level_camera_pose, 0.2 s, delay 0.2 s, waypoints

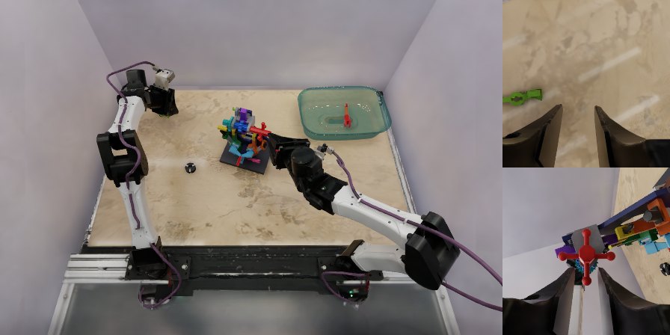R 66 704 486, -24 26 94, -8 95 -29, 28. L -309 862 741, 40 68 62, 89 -11 -45, 36. Camera 954, 0 87 48, 100 0 0
R517676371476526594492595471028 L423715435540568562589489455036

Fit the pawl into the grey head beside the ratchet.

R517676372477526594491595471027 L413720438531570565592497460036
